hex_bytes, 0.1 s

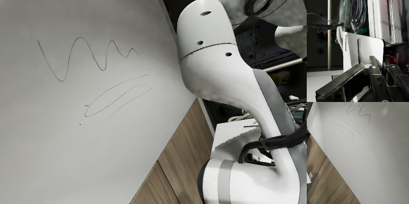R 196 418 376, 65 29 71, -13 95 -27, 12. Camera 462, -9 18 98, 90 43 0

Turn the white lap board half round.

8077A57F0870801810FEA
